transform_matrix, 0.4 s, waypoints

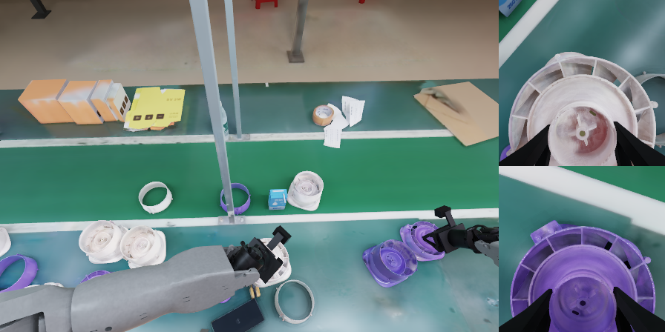R 468 -588 68, 40 15 -90, 35 -94 0, 49. L 363 9 171, 30 -31 -90, -72 -69 -1, 50. Base. Head 0 55. Camera 162 61 937, 58 1 -82, 0 -100 0
right matrix: 0.845 0.352 0.403 0.468 0.318 -0.936 0.150 -0.588 0.430 0.001 -0.903 0.068; gripper: 0.049
left matrix: 0.621 -0.724 0.300 0.363 -0.656 -0.690 -0.307 0.009 0.429 -0.006 -0.903 0.171; gripper: 0.050
base: 0.000 0.000 0.000
head: 0.000 0.962

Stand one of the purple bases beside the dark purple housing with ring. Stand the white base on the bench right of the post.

right matrix: 0.847 0.352 0.399 0.466 0.318 -0.936 0.152 -0.587 0.427 -0.001 -0.904 0.067; gripper: 0.041
left matrix: 0.582 -0.769 0.265 0.341 -0.697 -0.639 -0.325 -0.047 0.419 0.005 -0.908 0.160; gripper: 0.039
